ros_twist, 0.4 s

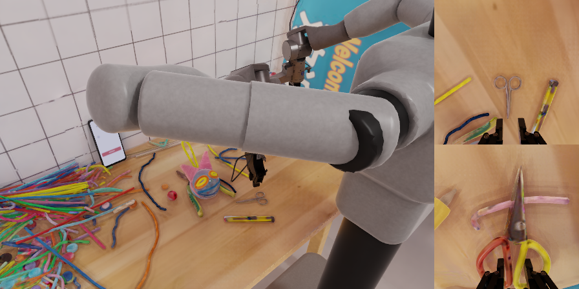R 486 -317 23, -5 -10 -99, 91 -41 0, 25. L 264 119 81, -2 -5 -100, -91 41 -1, 19. Camera -137 569 645, 62 -50 -60, -63 -78 0

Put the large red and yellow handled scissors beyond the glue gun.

right_twist: {linear: {x: 0.000, y: -0.002, z: -0.011}, angular: {x: 0.01, y: -0.01, z: -0.01}}
right_gripper: {position: 0.037}
left_twist: {linear: {x: 0.000, y: 0.000, z: 0.000}, angular: {x: 0.00, y: 0.00, z: 0.00}}
left_gripper: {position: 0.019}
